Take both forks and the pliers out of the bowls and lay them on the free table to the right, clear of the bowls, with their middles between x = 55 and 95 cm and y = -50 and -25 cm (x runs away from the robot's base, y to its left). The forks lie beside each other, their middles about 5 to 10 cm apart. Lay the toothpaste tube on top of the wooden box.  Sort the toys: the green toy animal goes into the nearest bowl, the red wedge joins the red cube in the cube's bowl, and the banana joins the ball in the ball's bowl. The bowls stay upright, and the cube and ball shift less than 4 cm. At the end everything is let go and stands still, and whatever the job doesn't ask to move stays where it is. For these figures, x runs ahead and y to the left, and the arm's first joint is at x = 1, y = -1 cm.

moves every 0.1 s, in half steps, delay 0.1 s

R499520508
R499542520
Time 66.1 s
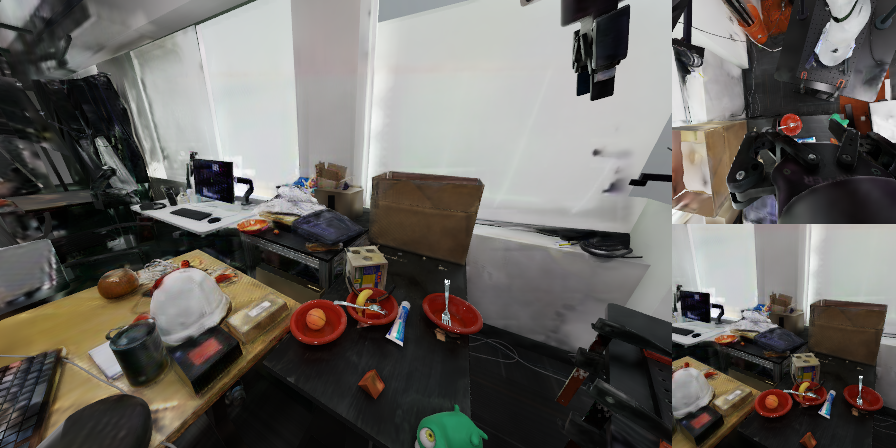C521 R605487348538592499445522419088e661421261

R498584540504506502500
R497618556508512503500
R498648574517526507500
R501666582522534507500
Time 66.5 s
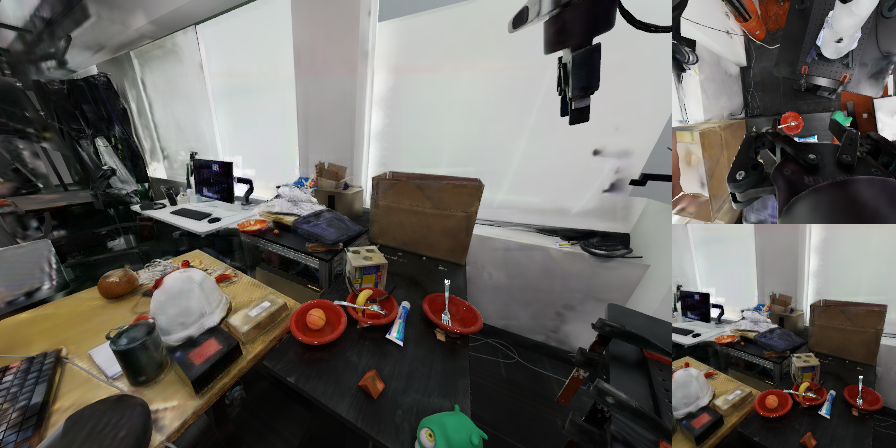C521 R603498352536593500442522421088e658420264

R502672584529544509487
R501672582533550511487
R501670582535554515478
R498670582535556515487
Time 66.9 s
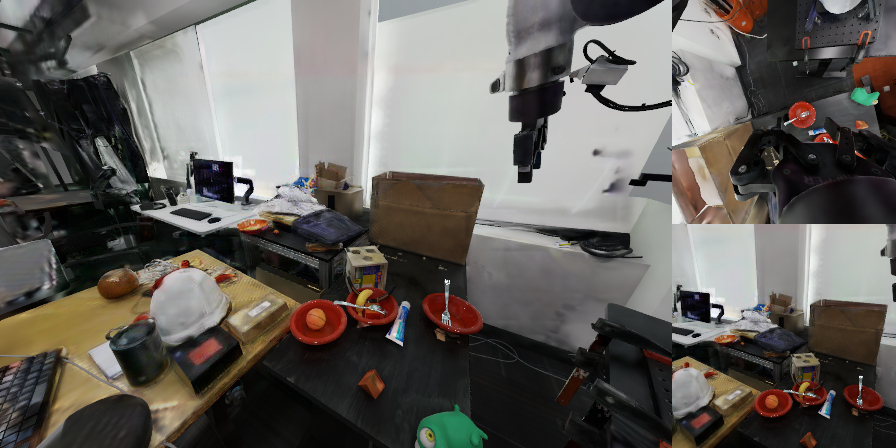C521 R602523364532595505426528439075e652419272

R499670584533558519477
R498670585533558519486
R496672586531558520478
R493674586529558520484
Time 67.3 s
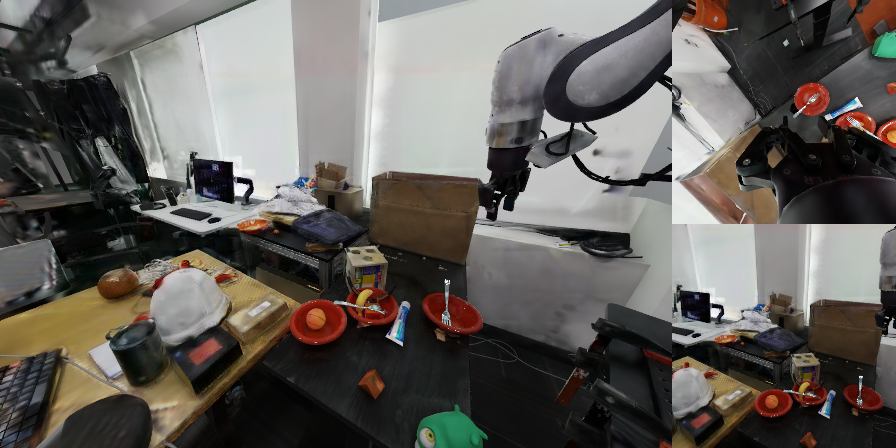C521 R602548376525596513410528467053e644421285

R493676586527558524484
R490678589525558526493
R490678594525556526493
R490680597525556526500
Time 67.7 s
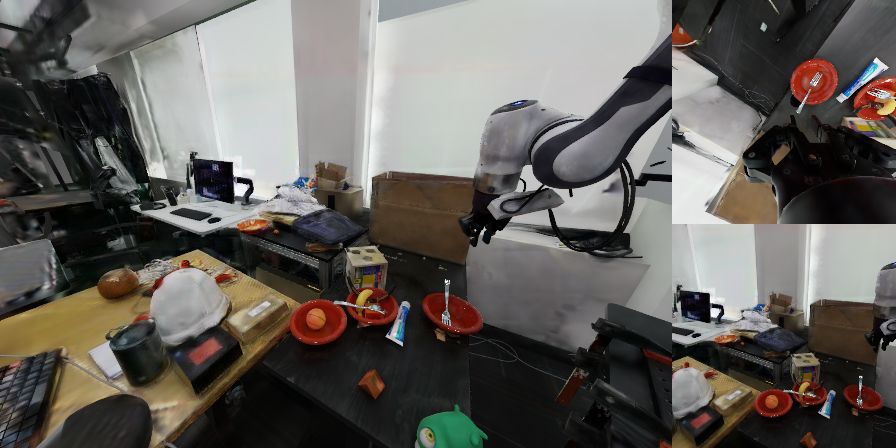C521 R602573386518596520402519498033e634428305

R487680597520550522500
R484680594517544519500
R482662588515532514500
R484644581514522509500
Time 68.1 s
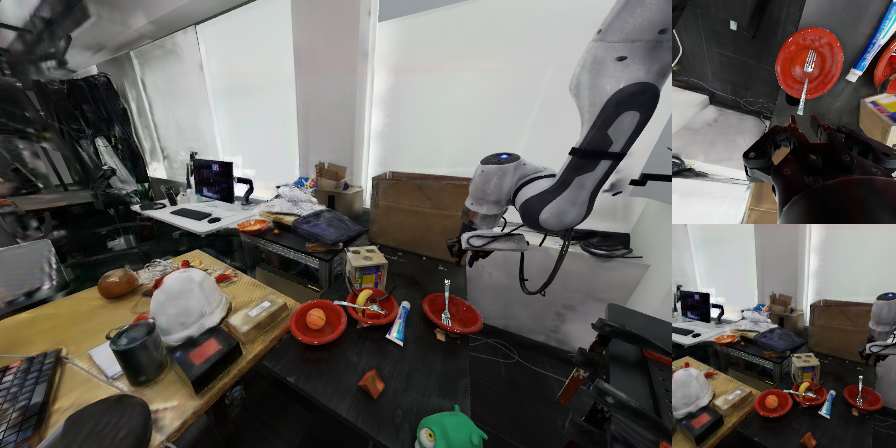C521 R602598397513596524403506525032e622444324

R485612567511512506500
R488584556508506503500
R492548542507502502500
R492522531
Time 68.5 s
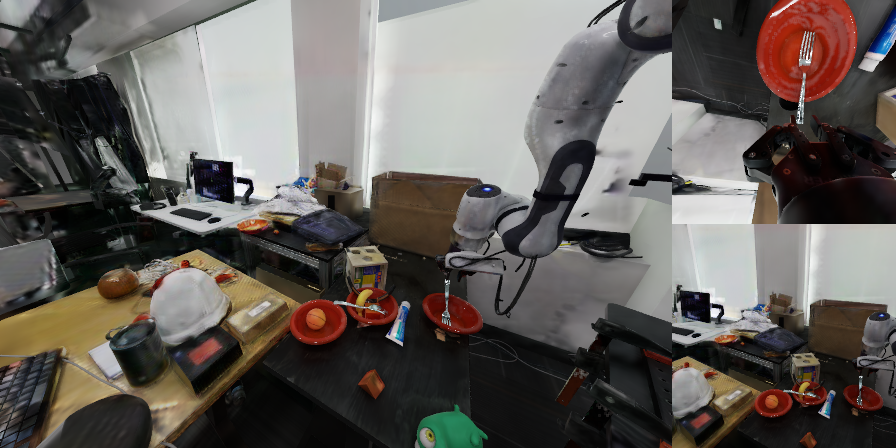C521 R601615404512596526405503532032e612460333

R493504522
R495496515
R496496511
R497496508
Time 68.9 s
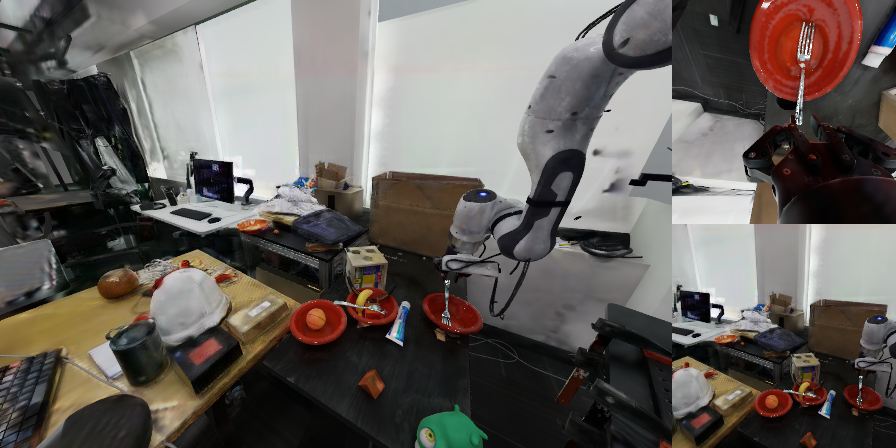C521 R600617406512595528405502532032e611463335

R498498507
hold
hold
hold
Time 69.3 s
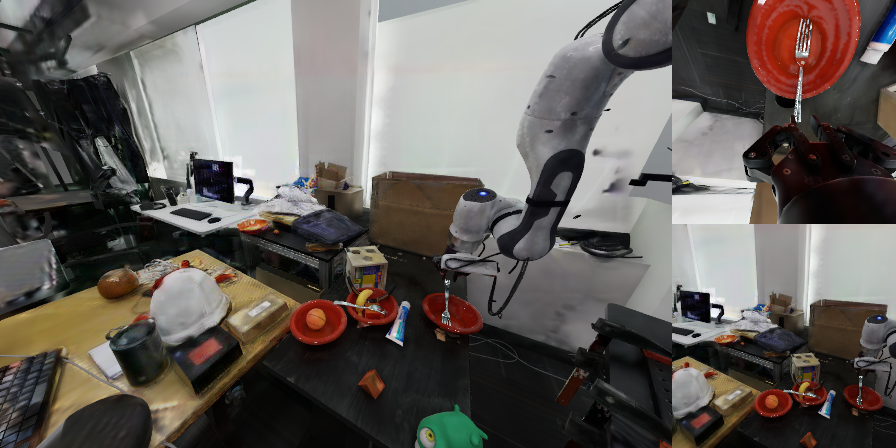C521 R600616407512595529406502533032e610463334

hold
hold
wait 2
R502518509501500504500
R507536517501500507500
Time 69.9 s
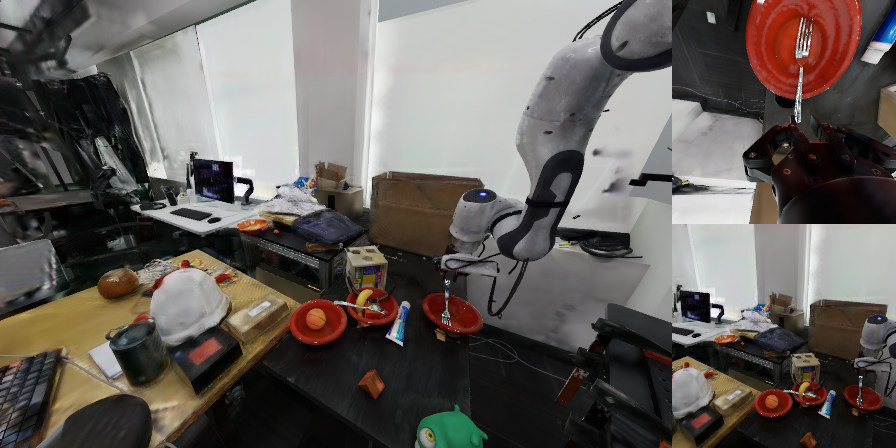C521 R600617407511595529405501533032e610464335

R510554523502500511500
R513566526503500513500
R510562523504502510500
R506554522502502506500
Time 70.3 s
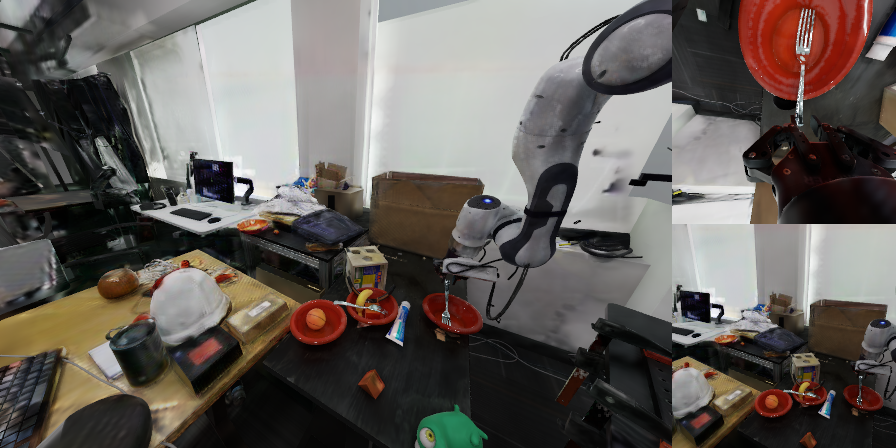C521 R602622410507595530405496532032e609470337

R499540520
R495528518
R495516515
R498508510
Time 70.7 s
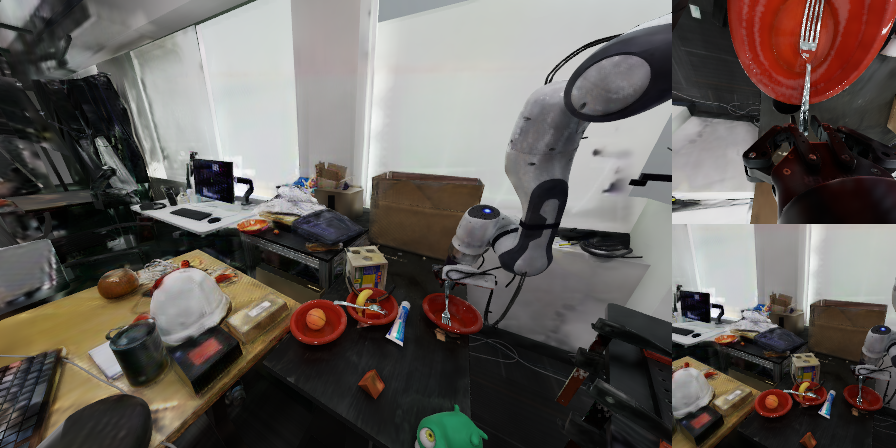C521 R602629411506595531405495532032e608476339

R498504507
R500502506
R501502504500504503467
R501502504500504503467
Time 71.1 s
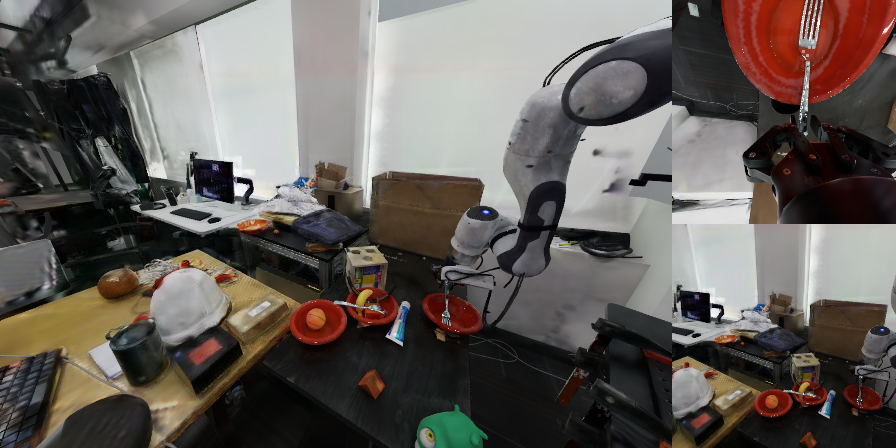C521 R602629412505595531405495532031e607477340

R501502501499502501470
R500502500499500501480
R499502499499498501484
R497502497500498500484
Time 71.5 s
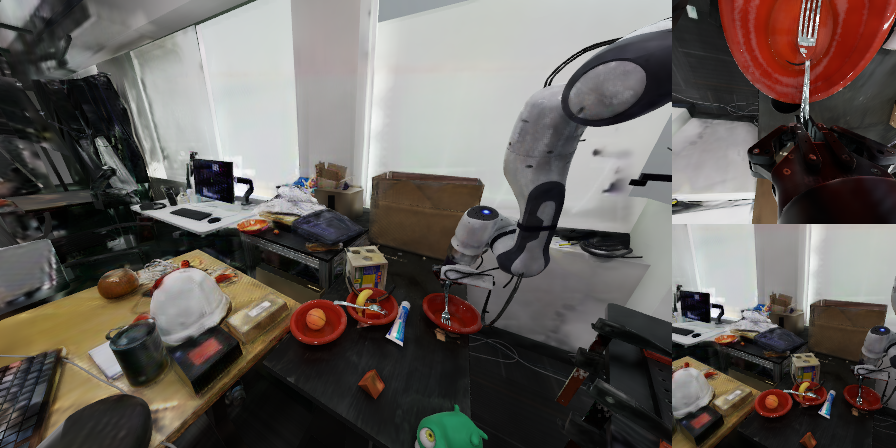C521 R602629413505595531406494534016e608478340

R497502497499498499484
R497502497
hold
hold
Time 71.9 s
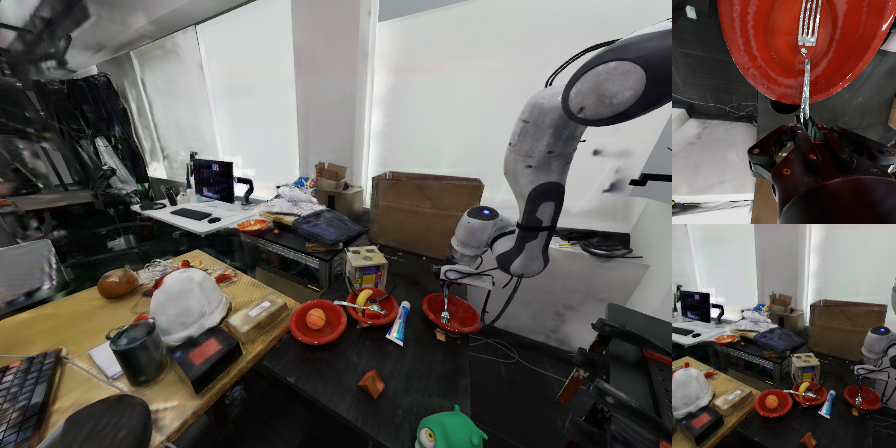C521 R602629413504595531406494533016e608478340

hold
R504494499
R504488502
R504476504
R502464506
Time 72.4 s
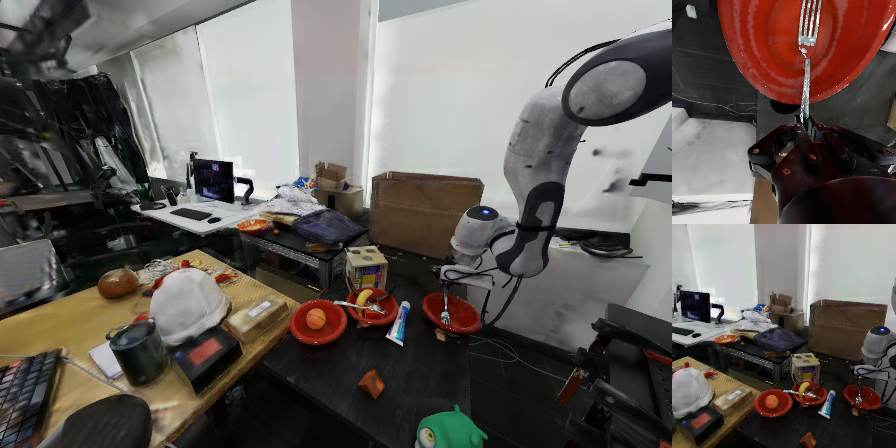C521 R602629413505595531406494533016e609477340

R495452512496488493490
R486440518492478488490
R483440517491472487490
R486444518491472487490
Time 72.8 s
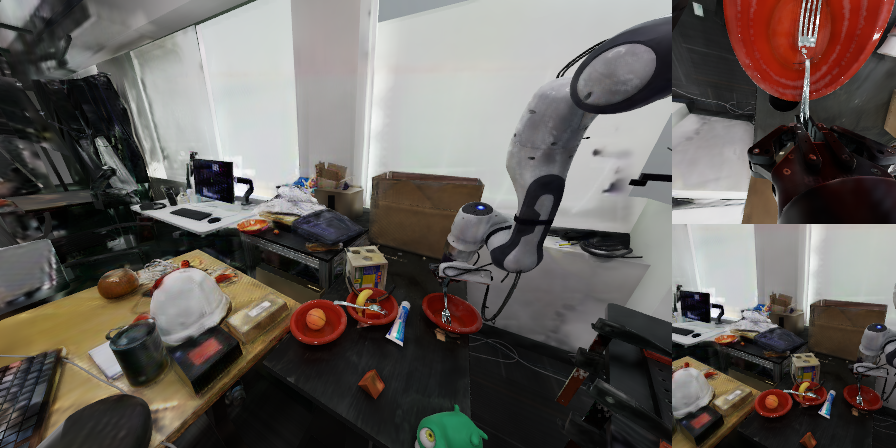C521 R600627414506596528404498527016e613474342

R498458513495480491490
R503472503498488494490
R506484498499492496490
R506488495500496494490
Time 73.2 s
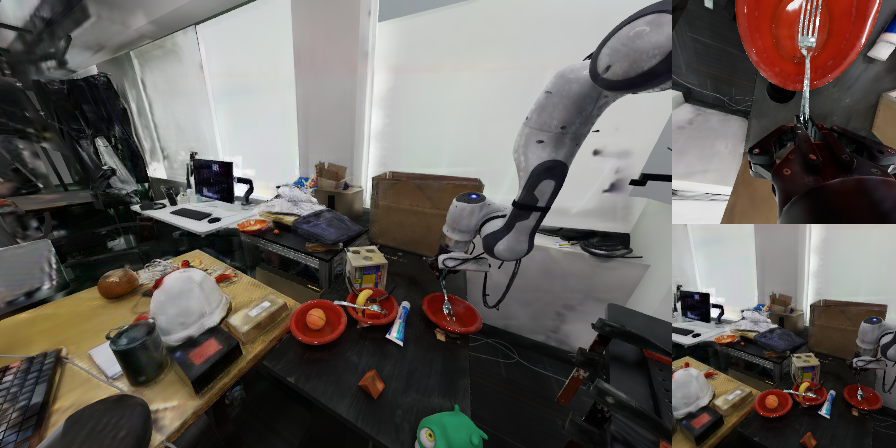C521 R598622416507596526402502518016e620470343

R504488496
R506486498
R506486500
R504486499
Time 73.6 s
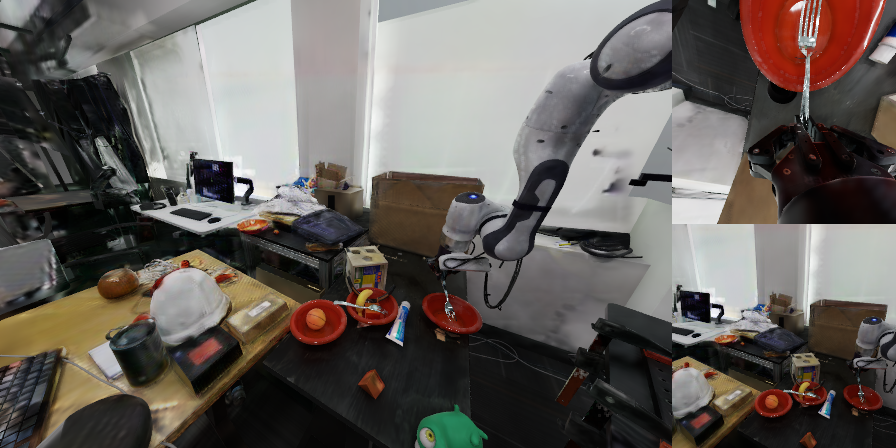C521 R598622416508596526401504516016e621469343

R503490497
R503496495
R503500495
R503502495
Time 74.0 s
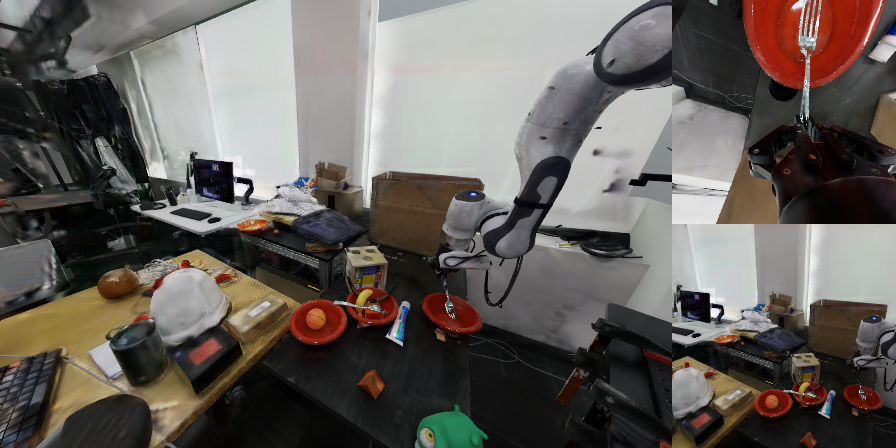C521 R599620416508596526401504516016e621468343

hold
hold
hold
hold
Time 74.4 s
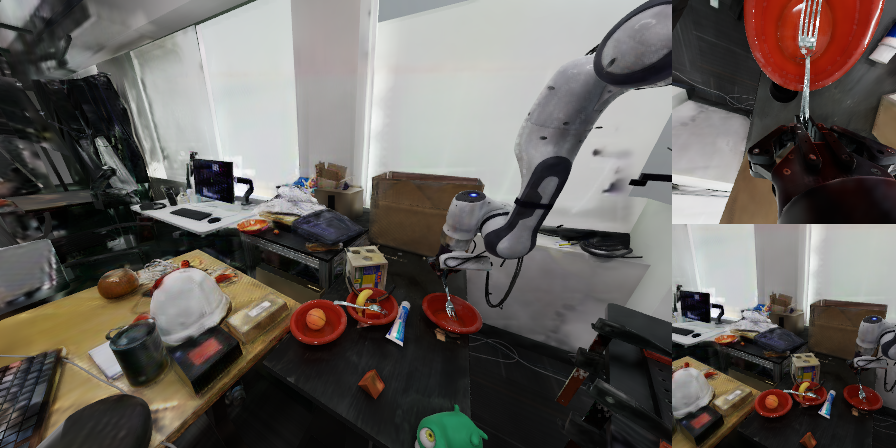C521 R599621415509596526402505517016e620468343

hold
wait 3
R506490519495506507490
R513482536491512514490
R540482558476534527490
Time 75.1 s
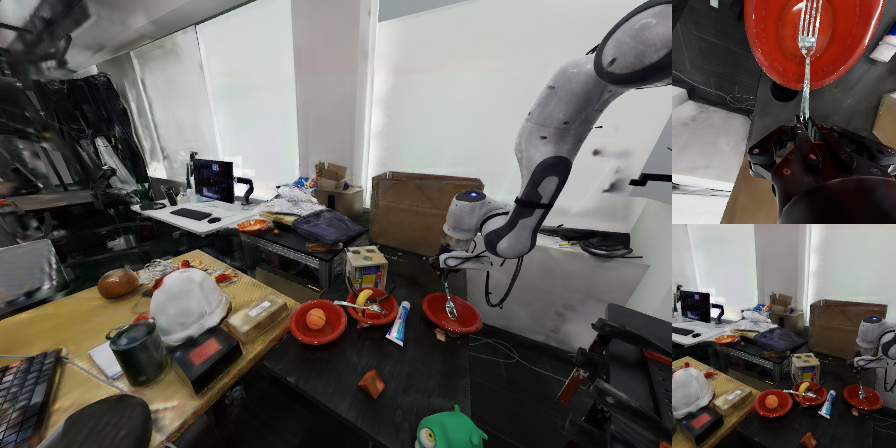C521 R599620416509596525402504519016e623468343

R566484575465554536490
R592506589458574540490
R602528597458586540490
R589568597463592530490
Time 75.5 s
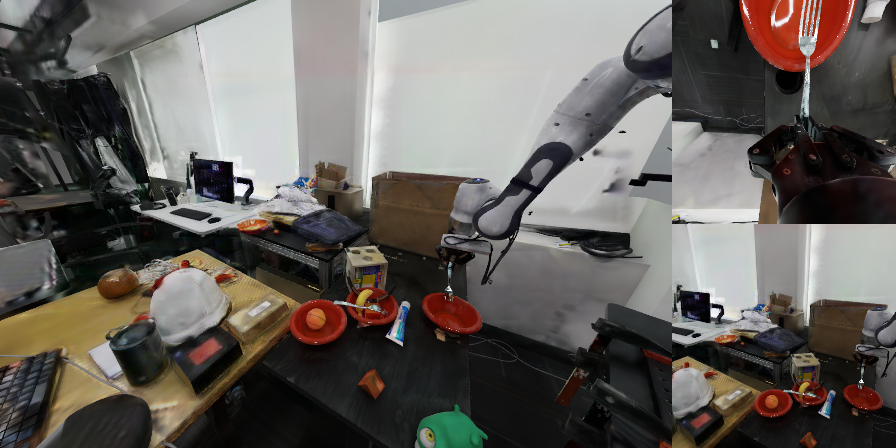C521 R611617425501600509412497547016e642469348

R571600595468594521490
R539624583479572513490
R520634573488554508490
R507622556494532505490
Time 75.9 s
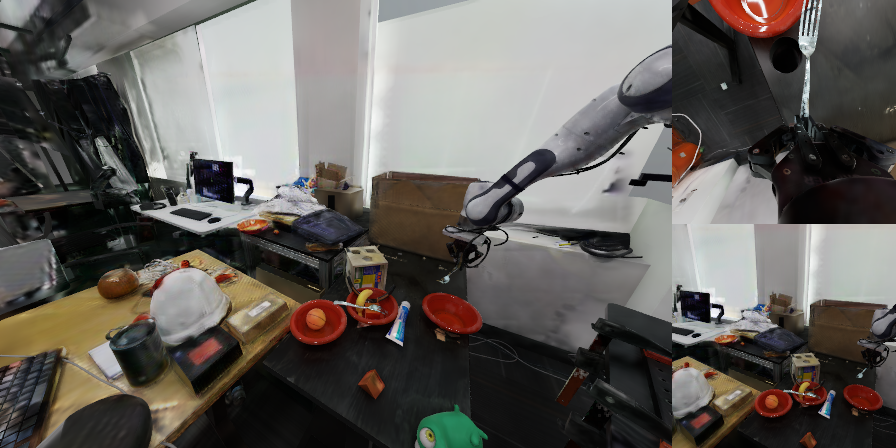C521 R626625436495600495439500579016e653482353

R502604541497520503490
R498570531498512504490
R496542525498508504490
R497522521498508504515
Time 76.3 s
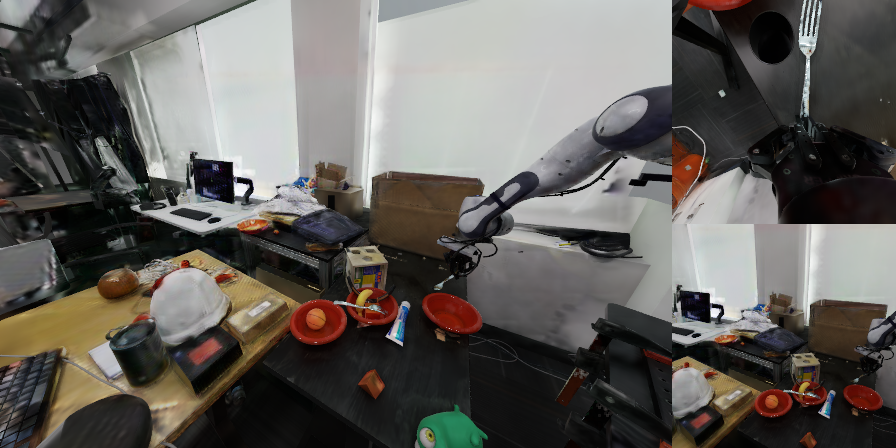C521 R627638439494600495446501584016e652496355

R498514515498506504515
R499512511498506504515
R498514507498506504507
R498516504
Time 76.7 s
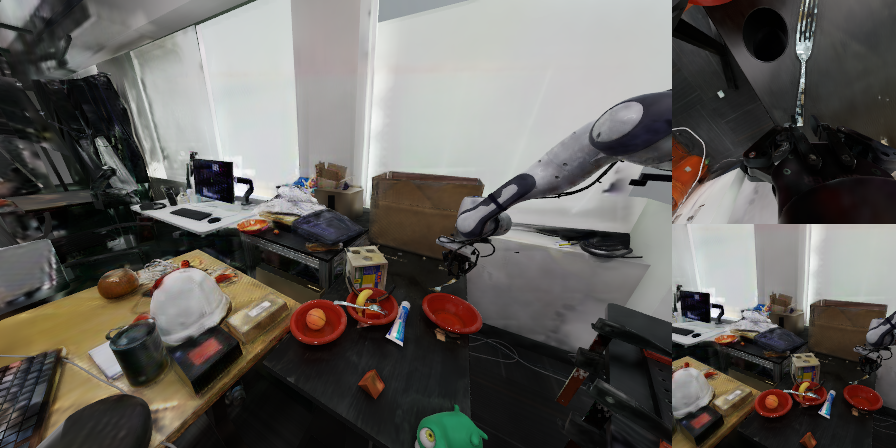C521 R627638441493600495447501585031e651499355

R500514503
R500508503
hold
hold
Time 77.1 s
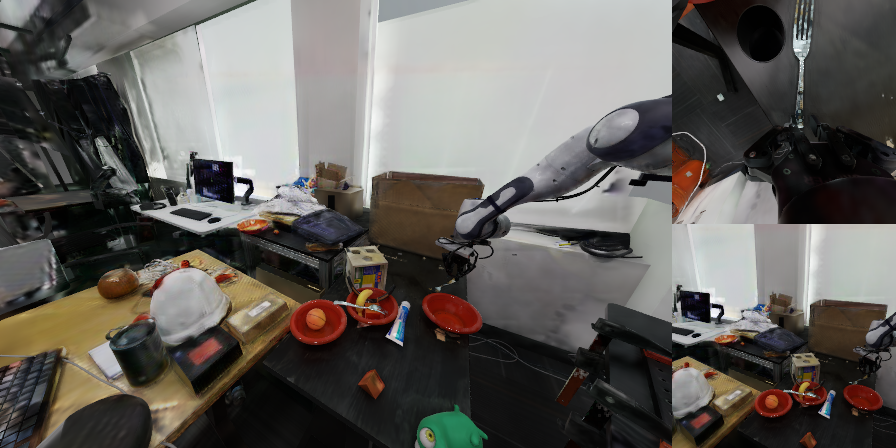C521 R627641442492600494449501586030e651501355

R500496500
R500496497
R502496496
R502498496
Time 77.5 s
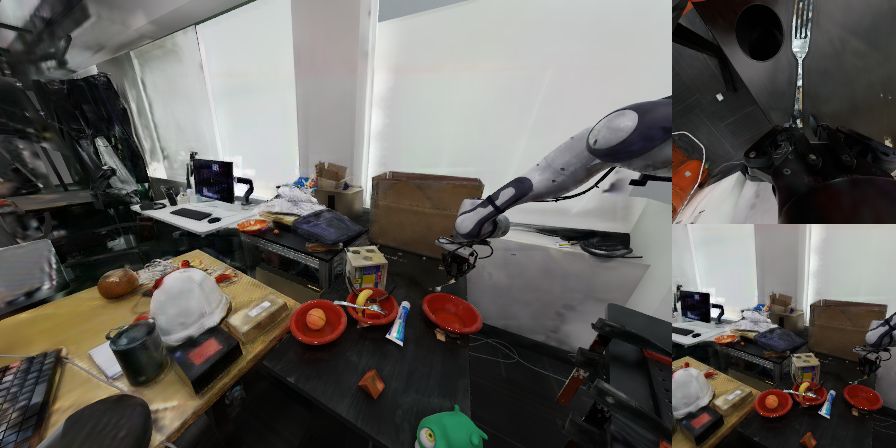C521 R627641442492600495449501586030e651502355

R502498496
R502498496
R502498496
R502498496
R502498496
R502496496
R500496497
R500496497
R500496497
R500496497
R501496499
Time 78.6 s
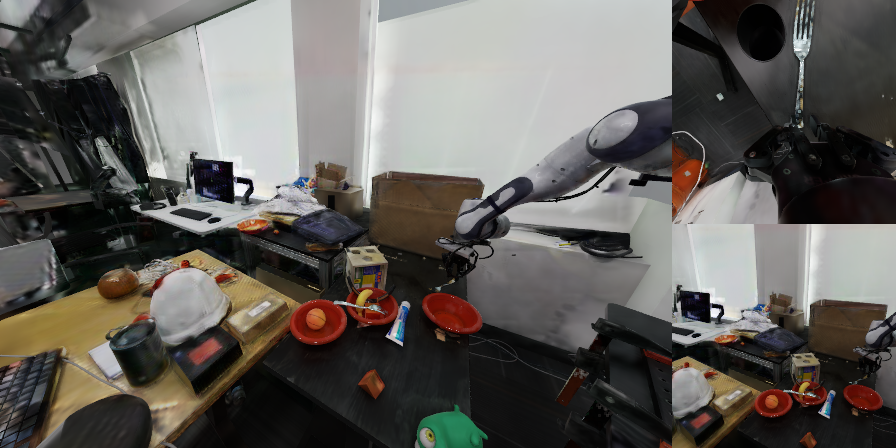C521 R627641442492600494448501586030e651501355

R500496500
hold
hold
hold
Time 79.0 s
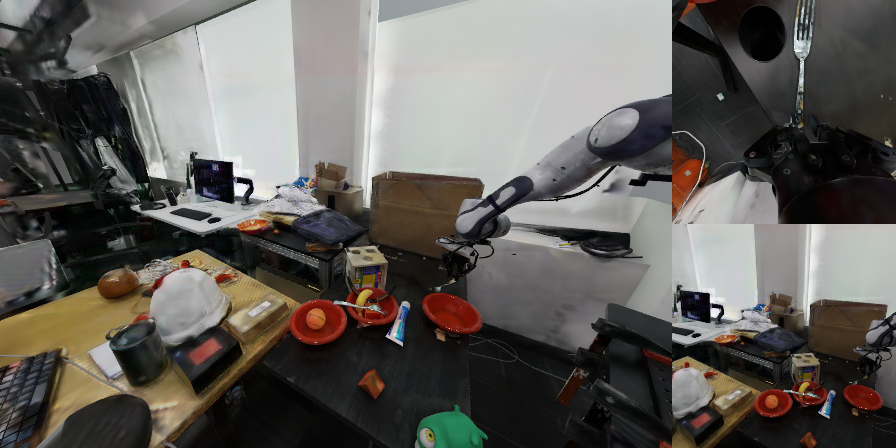C521 R627640442492600494448501586030e651500355

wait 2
R499484501
R496464501
R468442491500492500500
R442426477501486501500
R396418456503466503500
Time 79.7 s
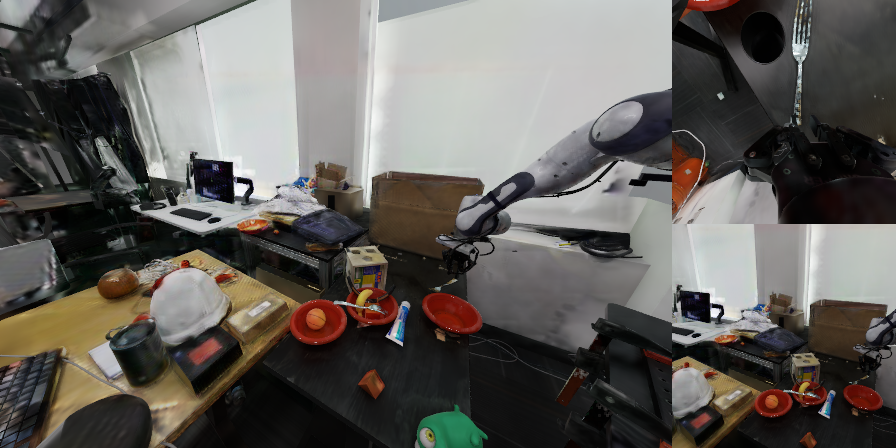C521 R625636442492600494447501585030e650497355

R363416439505448503500
R347424430508426503500
R349434426510412502500
R354446426511402504500
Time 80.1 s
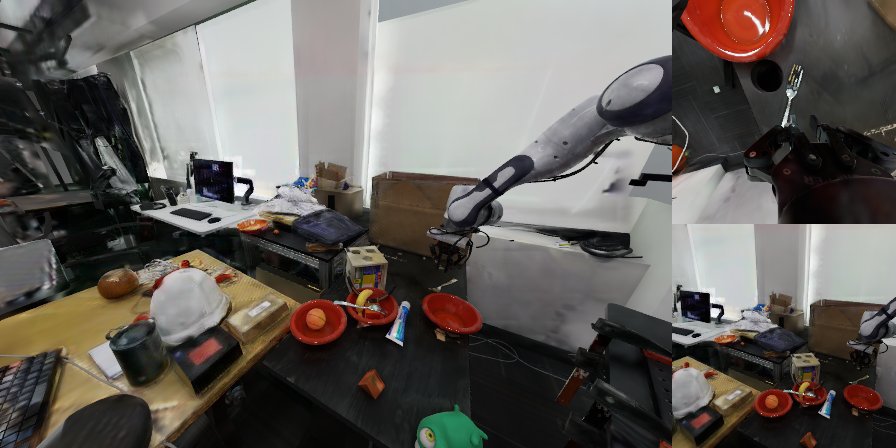C521 R606625434491599494427498569030e645485354

R361454431511398504500
R361460436512396505500
R360464442514394506500
R357468445514394506500
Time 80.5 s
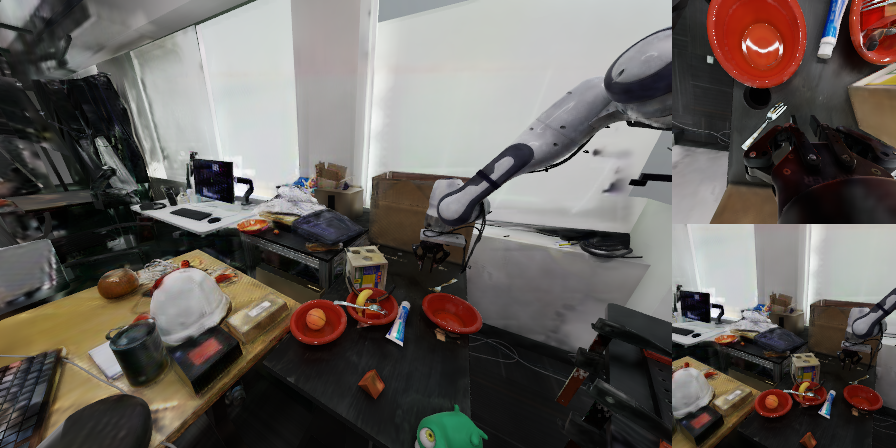C521 R584618423492599494403494524030e639478352

R356472446515394505500
R356476449515394505500
R354480450515396505500
R356484452514396504500
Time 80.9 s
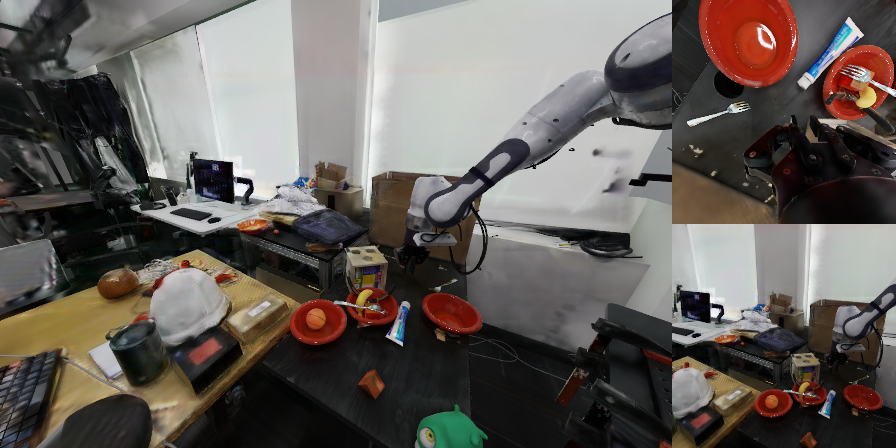C521 R562614412491599495405490470030e633477350

R355492454514396504500
R354500459514396504500
R348508464514396504500
R342518466513402502500
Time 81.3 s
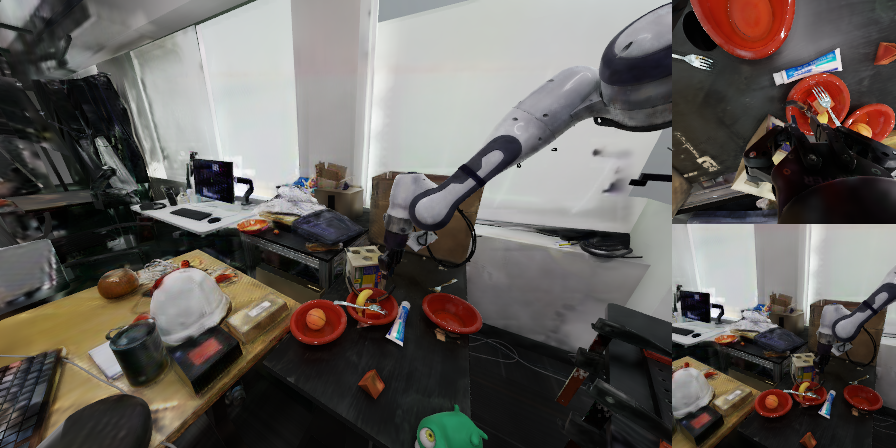C521 R541611401492600496434492425030e625478348

R336524469511410504500
R346532477511430504500
R358536484508448503500
R390540499507468502500
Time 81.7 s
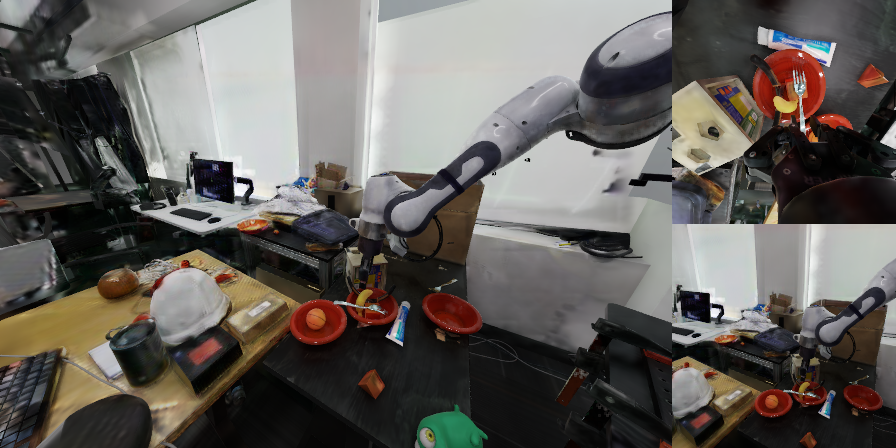C521 R519612391492600497474495404030e614485345

R414538509504482502500
R446532524504494502500
R470524532
R485518535
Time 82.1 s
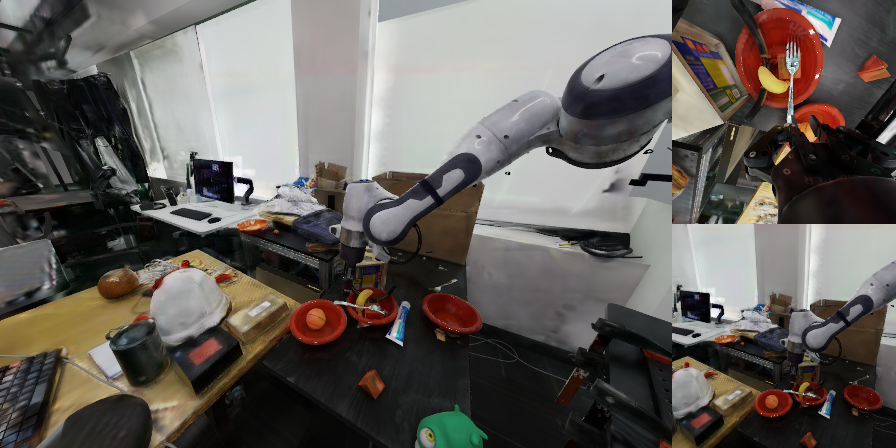C521 R507615386492600497485496401030e606492342

R492514534
R493512528
R490508525
R490502522
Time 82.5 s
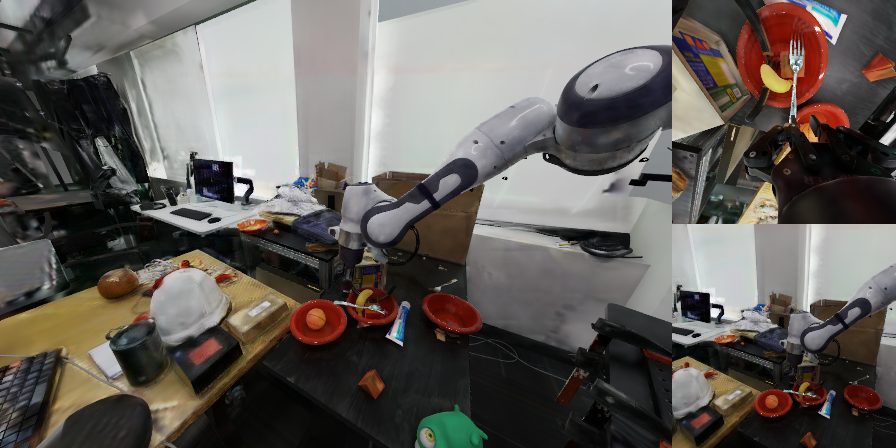C521 R507617388493600497485496401030e605495342

R492496521
R496494514
R498494507
R500494500
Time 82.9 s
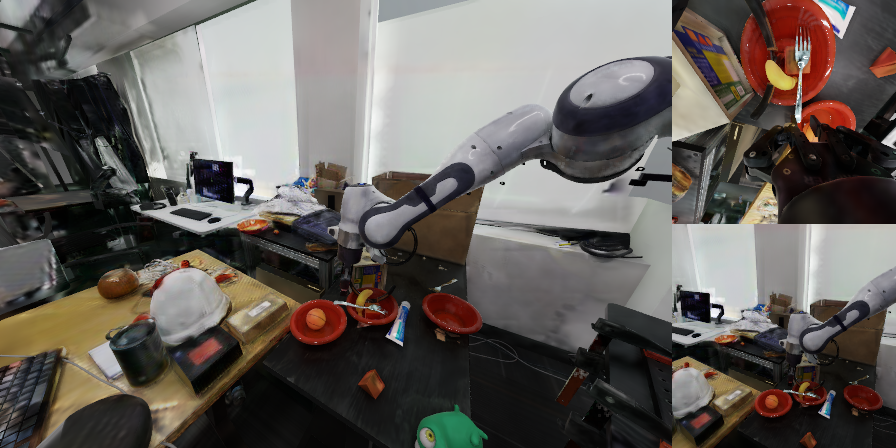C521 R506617391492600498484497401030e605498342

R500498497
R502498496
R503498497
R503500497
R503500497
R503500497
R503498497
R503498497
R503498497
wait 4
R501496501
R499516501499500501500
R493536501496500501500
R490554498494500502500
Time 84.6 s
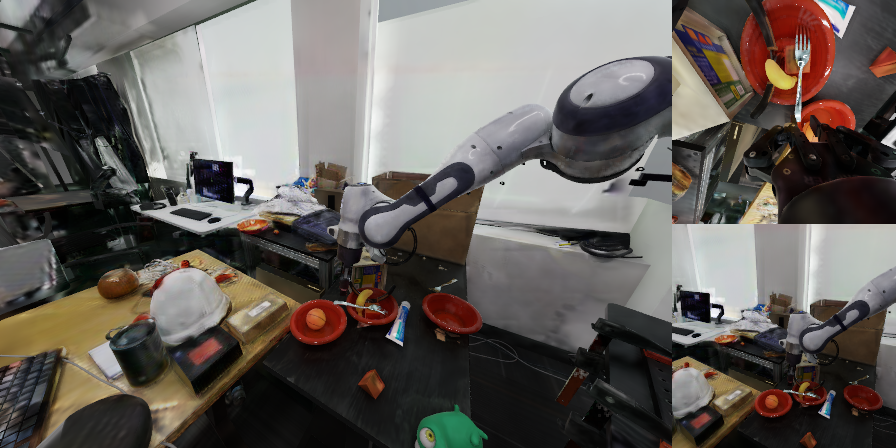C521 R506617391492600498484497401030e605498342

R486570499493502504500
R483570502494502505500
R480564504496504504500
R480552507
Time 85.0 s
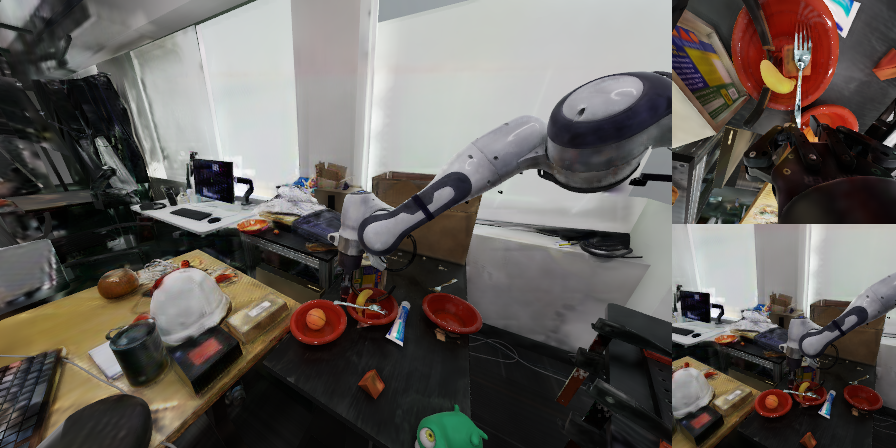C521 R506624389492600495485494401030e604503341

R480542507
R484530509
R487522509
R490518509
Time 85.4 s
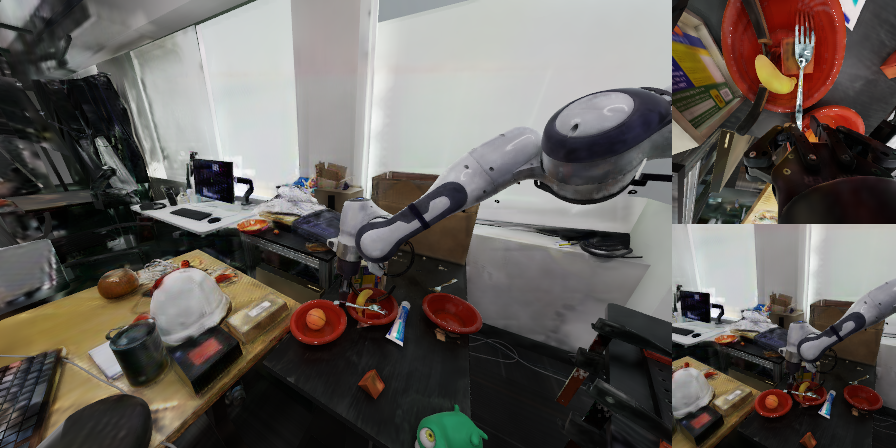C521 R505628389491599495485494401030e603507340

R491516508
R493516507499502501470
R493516507499502501470
R494510508501502501473
